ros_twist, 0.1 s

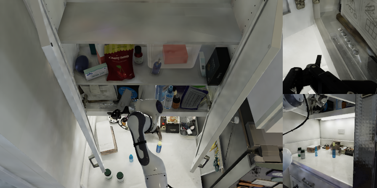R 689 225 549, 39 76 -52, 89 -46 0, 80. Camera -41 146 1744, 56 -8 -83, -13 -99 1

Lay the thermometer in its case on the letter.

twist: {linear: {x: -0.003, y: -0.002, z: -0.001}, angular: {x: 0.00, y: 0.00, z: 0.00}}
gripper: {position: 0.080}
